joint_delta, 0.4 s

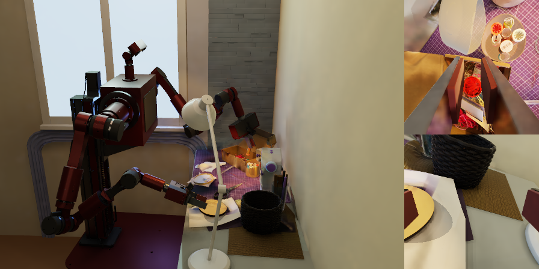R joints 80 -63 -75 -136 22 59 -7, 392 -433 104, 94 -2 -35, 10 -95 30, 92. L joints -133 -115 131 -87 2 118 -2, 583 96 142, 37 -3 -93, -65 -72 -23, 15. Camera 526 -1711 852, -10 93 -34, 99 11 0

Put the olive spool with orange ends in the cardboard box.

L467500483560475536518497
